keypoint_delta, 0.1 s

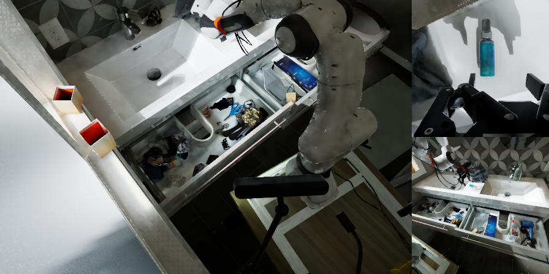R 71 922 1015, 23 93 28, 36 19 -91, 78. Camera 972, 0 89 46, 100 -1 0

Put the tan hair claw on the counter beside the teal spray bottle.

R511492456513500505501501479
